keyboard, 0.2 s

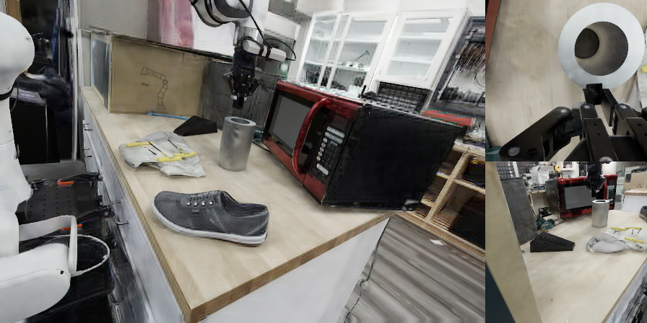R 8 115 778, 3 100 -8, -84 -2 -54, 16. Camera 311, 7 37 93, 98 -19 0

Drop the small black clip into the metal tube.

> d9 f9 s24 x16
